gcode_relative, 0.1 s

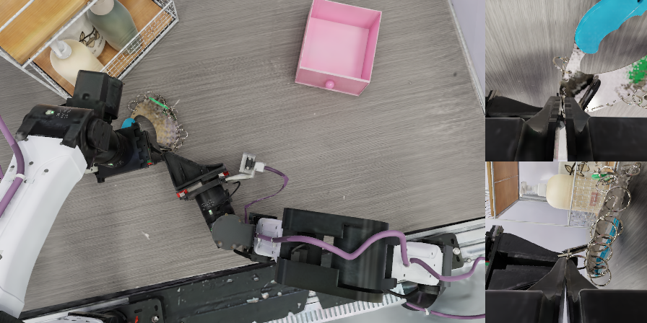R 293 123 90, 97 24 4, 6 -10 -99, 2. L 303 156 91, 0 -7 -100, 100 3 0, 3. Camera 149 21 745, 16 -4 -99, -21 -98 1

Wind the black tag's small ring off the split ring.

T1 G91 G1 X0.0 Y0.0 Z0.0 A0.0 B-0.2 C1.5 S0.0
T2 G91 G1 X1.3 Y0.4 Z0.0 A0.0 B0.0 C-2.9 S0.0
